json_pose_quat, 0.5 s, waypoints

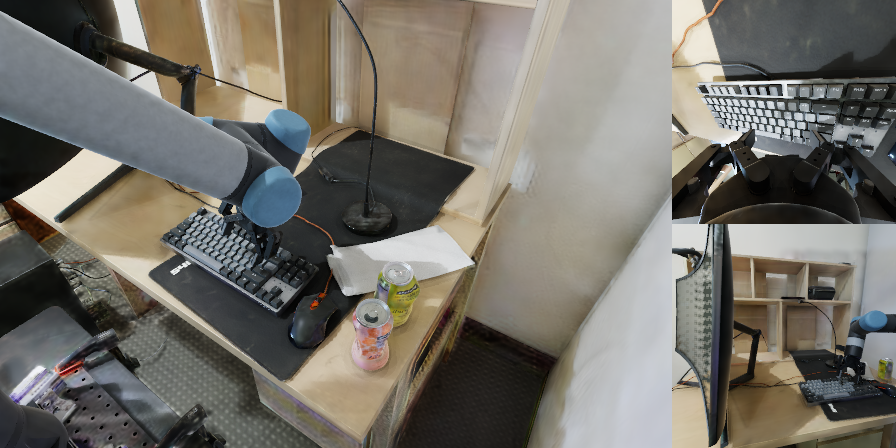R 465 27 72, -24 34 -91, -9 -94 -32, 85. Camera 98 -469 623, 63 44 -64, 58 -82 0
{"arm": {"position": [0.465, 0.027, 0.072], "rotation": [0.169, -0.977, 0.022, 0.125], "gripper": 0.085}}

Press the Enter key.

{"arm": {"position": [0.459, 0.018, 0.057], "rotation": [0.174, -0.976, 0.022, 0.130]}}
